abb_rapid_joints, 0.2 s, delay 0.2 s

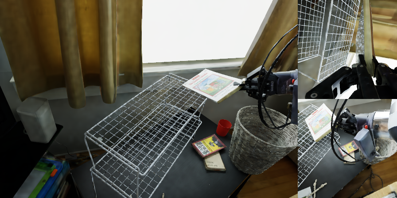R joints -11 -13 -26 -160 82 119 -62, 420 -61 528, 66 64 -39, 21 35 91, 13. Camera 11 445 870, 74 -31 -60, -34 -94 7
MoveAbsJ [-11.4,-12.8,-26.0,-160.3,81.9,119.4,-62.1], vmax, fine, tool0;
g_MoveTo 13.0;

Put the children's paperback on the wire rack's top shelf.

MoveAbsJ [-5.9,-9.8,-21.2,-156.5,83.8,118.0,-58.5], vmax, fine, tool0;
g_MoveTo 0.2;
